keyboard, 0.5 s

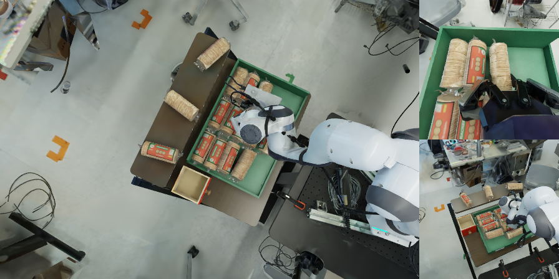R 209 1180 299, 23 83 50, 92 -1 -40, 53. Camera 1225, 0 99 12, 100 0 0

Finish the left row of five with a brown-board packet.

> a2 r35 s5 e1 j1 z15
